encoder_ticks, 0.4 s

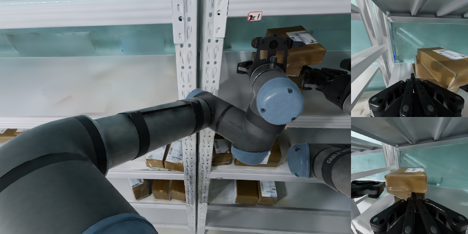R joints -89 -94 -131 34 107 -2, 580 -349 128, 94 31 -17, 31 -95 -2, 0. L joints -131 -119 -87 3 121 -13, 614 -223 132, 93 -12 -33, -13 -99 1, 0. Camera 30 -30 514, 68 8 -73, 5 -100 -6
1030,975,563,2438,3270,2023,0,556,697,1053,2083,3428,1896,0

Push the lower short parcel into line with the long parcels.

949,929,618,2419,3391,1998,0,529,673,1088,2062,3451,1883,0
